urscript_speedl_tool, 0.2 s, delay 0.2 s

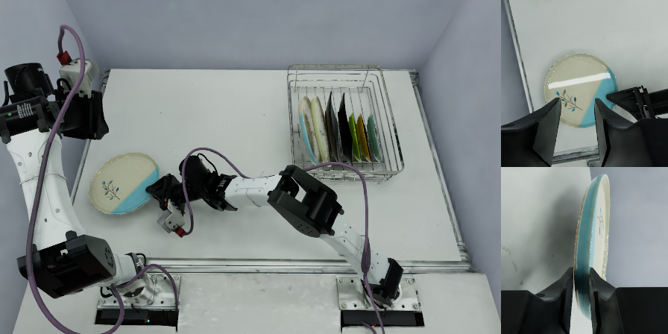R -280 893 418, -93 34 -13, -36 -91 20, 14. L -355 654 476, 14 72 68, 98 0 -19, 36. Camera 962, 0 87 49, 100 0 0

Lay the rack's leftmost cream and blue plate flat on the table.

speedl(in_tool([0.000, -0.015, 0.001, 0.01, 0.02, 0.02]), a=5) # right
rq_move(255) # right
speedl(in_tool([0.000, 0.000, 0.000, 0.00, 0.00, 0.00]), a=5) # left
rq_move(151) # left
